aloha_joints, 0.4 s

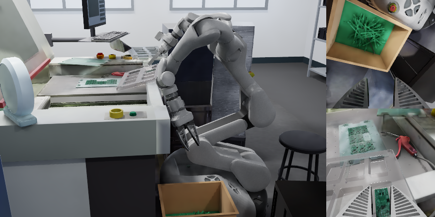R joints -161 -54 130 -148 154 -33 -56, 368 -405 129, 63 -17 -76, -28 -96 -2, 34. L joints -92 49 168 -131 -63 66 -40, 225 411 -96, -37 27 -89, -88 -41 23, 49. Camera 501 1786 599, -9 -93 -34, -100 10 0
[-1.607, 0.855, 2.924, -2.284, -1.101, 1.155, -0.699, 0.41, -2.811, -0.942, 2.262, -2.589, 2.696, -0.582, -0.970, 0.29]

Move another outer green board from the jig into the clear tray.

[-1.607, 0.855, 2.924, -2.284, -1.101, 1.155, -0.699, 0.41, -2.373, -0.555, 1.926, -2.729, 2.160, -0.756, -0.383, 0.28]
